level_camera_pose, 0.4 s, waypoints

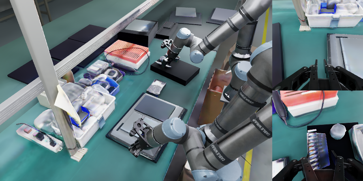R 211 867 1280, -26 93 25, 69 0 72, 64. L -24 839 561, -52 81 27, 46 0 89, 22. Camera 936, 0 66 76, 100 1 0
R553717570474593525569500572064 L494710390448581527546500589022

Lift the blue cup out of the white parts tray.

R556702567474593525569500573044 L493701400447581527546500589022
